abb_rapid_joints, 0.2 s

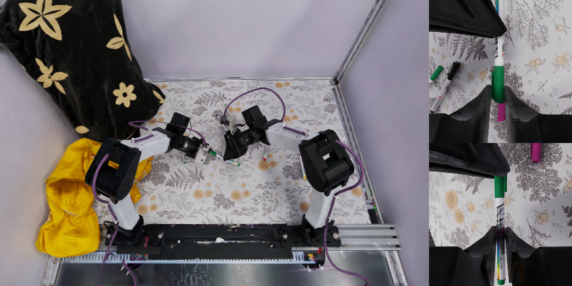R joints 28 107 65 -19 -43 -9, 290 -18 76, 0 77 -64, 77 -41 -49, 9. L joints -25 101 55 -15 50 90, 308 46 75, -4 -81 -58, -78 39 -49, 13. Camera -170 11 972, 50 2 -87, 0 -100 -2
T_ROB_R: MoveAbsJ [28.5,107.1,65.2,-18.6,-42.8,-9.4], vmax, fine, tool0;
T_ROB_R: g_MoveTo 9.3;
T_ROB_L: MoveAbsJ [-24.9,101.4,55.5,-15.0,50.3,90.0], vmax, fine, tool0;
T_ROB_L: g_MoveTo 13.3;

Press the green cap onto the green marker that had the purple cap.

T_ROB_R: MoveAbsJ [28.4,106.9,65.4,-19.0,-42.7,-8.9], vmax, fine, tool0;
T_ROB_R: g_MoveTo 0.0;
T_ROB_L: MoveAbsJ [-25.0,101.2,55.4,-14.7,50.4,90.0], vmax, fine, tool0;
T_ROB_L: g_MoveTo 0.0;
